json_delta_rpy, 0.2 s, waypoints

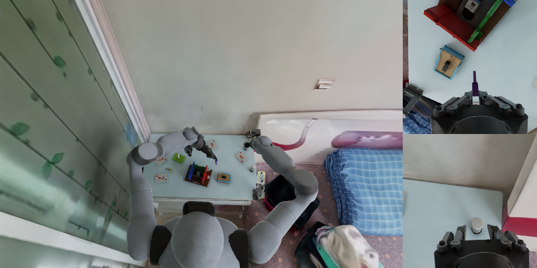R 703 -302 90, 51 10 -86, 18 -98 0, 41. L 569 -76 125, -3 -55 -84, 90 34 -26, 11. Camera -103 -24 1396, 56 3 -83, 3 -100 -2

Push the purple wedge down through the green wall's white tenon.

{"right": {"position": {"x": -0.3, "y": -1.9, "z": -0.6}, "rotation": {"roll": 0.1, "pitch": 0.0, "yaw": -0.2}, "grip": 0.47}, "left": {"position": {"x": -10.0, "y": 3.5, "z": 0.8}, "rotation": {"roll": 1.9, "pitch": -3.9, "yaw": -8.5}, "grip": 0.00}}
